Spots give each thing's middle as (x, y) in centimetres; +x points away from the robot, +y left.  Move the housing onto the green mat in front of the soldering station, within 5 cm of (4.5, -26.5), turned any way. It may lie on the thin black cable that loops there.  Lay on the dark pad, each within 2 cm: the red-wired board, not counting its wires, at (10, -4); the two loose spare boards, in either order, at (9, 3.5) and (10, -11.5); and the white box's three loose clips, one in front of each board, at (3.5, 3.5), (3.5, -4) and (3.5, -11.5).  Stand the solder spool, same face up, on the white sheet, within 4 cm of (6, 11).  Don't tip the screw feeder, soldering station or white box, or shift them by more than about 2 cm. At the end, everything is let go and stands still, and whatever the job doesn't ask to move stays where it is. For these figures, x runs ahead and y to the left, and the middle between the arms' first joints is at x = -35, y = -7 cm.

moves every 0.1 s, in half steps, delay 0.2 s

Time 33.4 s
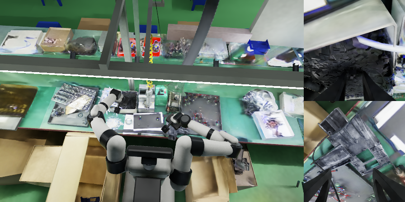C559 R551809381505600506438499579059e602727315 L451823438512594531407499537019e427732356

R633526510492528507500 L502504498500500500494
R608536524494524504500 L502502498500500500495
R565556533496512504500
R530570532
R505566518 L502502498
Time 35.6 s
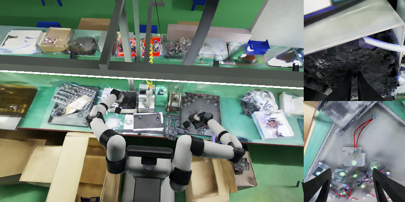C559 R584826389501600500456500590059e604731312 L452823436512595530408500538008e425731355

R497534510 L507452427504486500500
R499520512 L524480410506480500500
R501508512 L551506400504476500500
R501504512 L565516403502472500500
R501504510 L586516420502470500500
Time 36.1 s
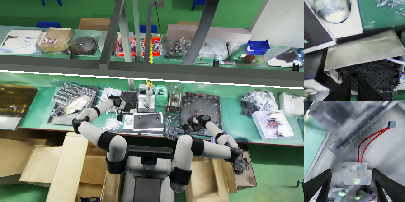C559 R584836388501600498456502590059e603738313 L458816416509594531405499531008e412723345

R501506508 L599518429502468498500
R501506508502502502495 L615516448502470498500
R501504508502502502495 L633514458502474496500
R500504506502502502493 L643508478502478496500
R502504502502502500493 L643508484500482496500
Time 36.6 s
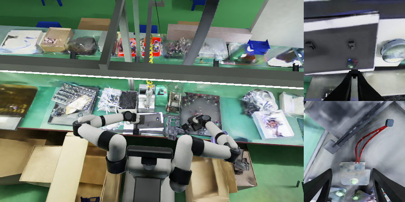C559 R584836389501600499456501590054e603739314 L485823396499594534400498503008e415731345

R502504502502502500493 L626516495500490498500
R506502502502502500493 L603528507
R504502500500502500493 L567534517
R504502500500502500493 L542534523
R504502498500500500493 L520522525
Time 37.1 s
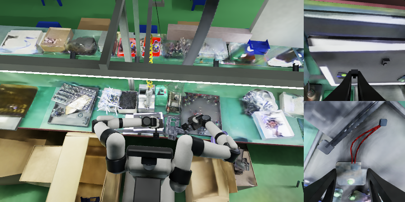C559 R584836390500600500456500590043e603739314 L512829391498595532400498498008e430746353

R504502498500500500495 L506514524e515500507
R502502500500502500495 L502502522504498498513e506492506
R500502500500500500506 L501494518504498498513
L499492514502498498509
R504502500 L499492514
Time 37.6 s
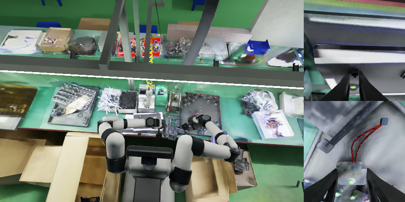C559 R584836390500600500456500590041e603739314 L515834393498594533400498497020e435750354

R504502500 L497492514
R504502500 L497494512
R504502498 L497496510
R504502498 L499498508
R504502500 L498498504
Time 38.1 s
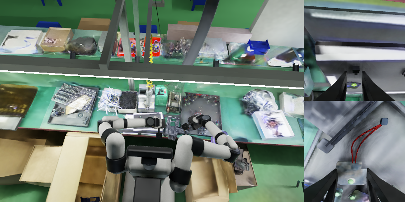C559 R584836390500600500456500590041e603739314 L515834394498594533400499497020e435750355

hold
R504502500
R504502498
R504502498
R504502500
hold
R504502500
R504482496 L500488496
R502462494 L499474490
R487418485 L463460485
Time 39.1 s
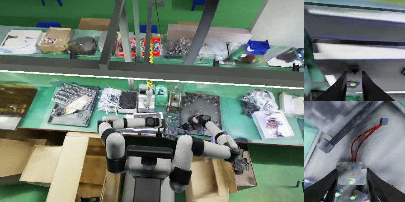C559 R584836390500600500456500590041e603738313 L515834395498594533400499497020e434748354

R479384481502496498500 L419458486
R464380475505486492500 L369466489500494504540
R451398463507478487500 L353470489498490504540
R407434467507468487500 L351472487498488504540
R384456482511462485500 L359472488498488502526
